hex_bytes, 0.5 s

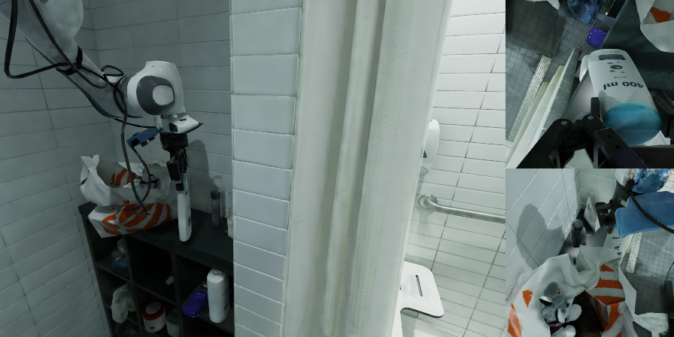R -212 290 688, 7 100 1, -6 -1 100, 50. Camera 502, 0 33 94, 100 -1 0

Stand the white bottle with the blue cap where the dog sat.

9008E885E84A7FBA22E1A
